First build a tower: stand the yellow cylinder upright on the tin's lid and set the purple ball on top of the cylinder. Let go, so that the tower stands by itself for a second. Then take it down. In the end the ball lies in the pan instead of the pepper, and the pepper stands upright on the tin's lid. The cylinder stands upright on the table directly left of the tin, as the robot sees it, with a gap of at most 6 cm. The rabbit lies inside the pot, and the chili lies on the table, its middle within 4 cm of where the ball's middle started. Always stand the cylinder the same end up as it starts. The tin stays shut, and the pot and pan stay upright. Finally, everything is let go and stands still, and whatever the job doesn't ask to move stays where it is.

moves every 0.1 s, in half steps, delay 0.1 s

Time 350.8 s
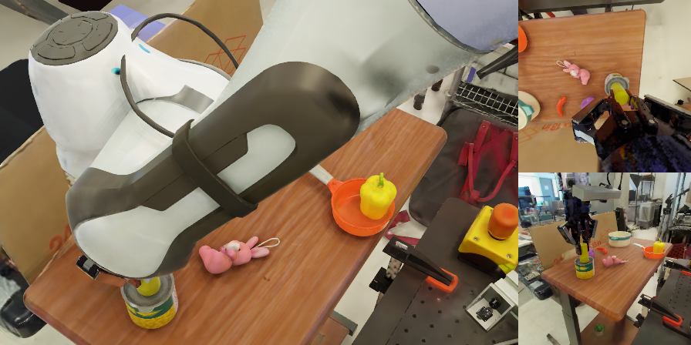C551 R466665346501600500440500420030e558535310

hold
hold
hold
hold
R499502498500500500524
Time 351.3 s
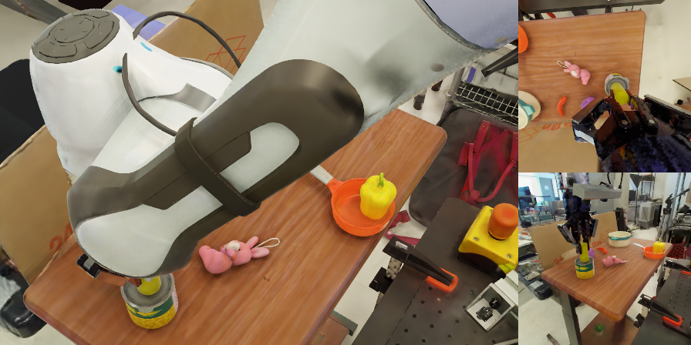C551 R466664346500600500440500420030e559534310

R499504498500500500524
R499504498500500500524
R499502498500500500517
R497486499500500500508
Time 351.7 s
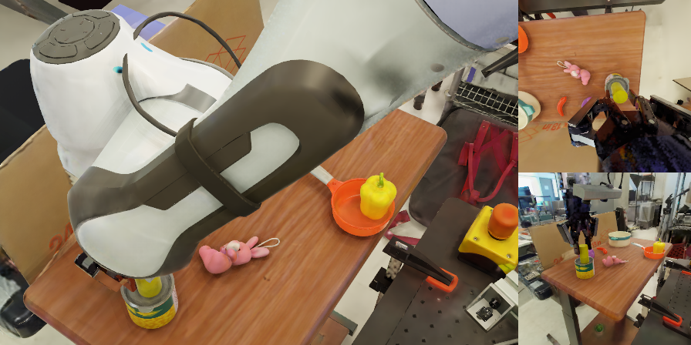C551 R466665346501600500440500420054e559534310

R497470499
R497432504
R499398510
R499398537
